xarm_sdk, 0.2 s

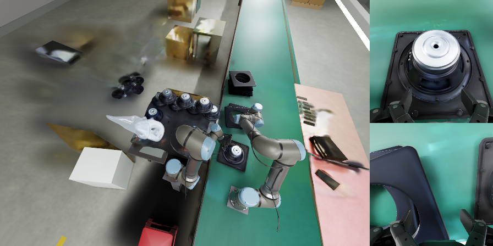R 657 -166 91, -1 9 -100, -100 6 2, 87. L 388 -85 58, 0 -54 -84, -100 3 -2, 87. Camera -263 91 1304, 51 19 -84, 37 -93 1
right.set_servo_cartesian([657.1, -166.1, 91.2, 179.1, 4.9, -93.4])
right.set_gripper_position(843)
left.set_servo_cartesian([387.8, -84.7, 58.2, -178.7, -32.5, -92.5])
left.set_gripper_position(845)

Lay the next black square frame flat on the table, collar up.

right.set_servo_cartesian([667.4, -156.6, 94.3, 180.5, 3.7, -84.5])
right.set_gripper_position(849)
left.set_servo_cartesian([387.5, -84.7, 58.0, -178.9, -32.5, -92.4])
left.set_gripper_position(850)
